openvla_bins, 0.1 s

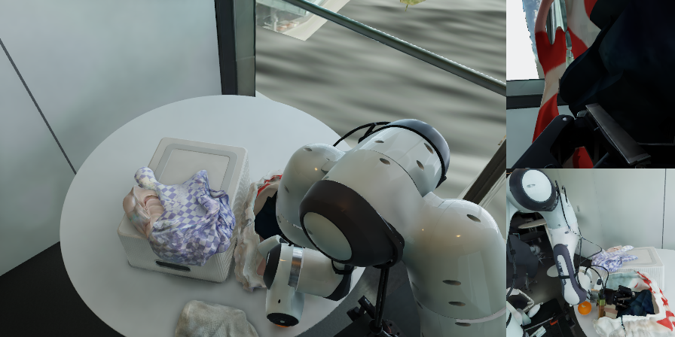R 122 124 1064, 18 -60 78, -4 79 61, 55. Camera 969, 0 -65 -76

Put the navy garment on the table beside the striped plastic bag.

128 125 126 126 128 129 198
